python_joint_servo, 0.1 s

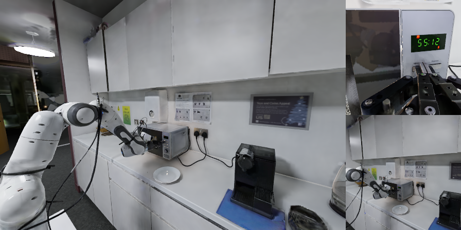R joints -1 22 5 -114 -153 130 -19, 783 -18 171, 96 -28 0, -28 -96 -2, 0. Camera -7 -703 540, 80 59 -13, 59 -81 -2
arm.servo_j([-0.011, 0.382, 0.080, -1.993, -2.670, 2.264, -0.326])
arm.gripper.move(0.000)

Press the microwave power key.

arm.servo_j([-0.007, 0.363, 0.079, -2.033, -2.668, 2.248, -0.333])
arm.gripper.move(0.040)
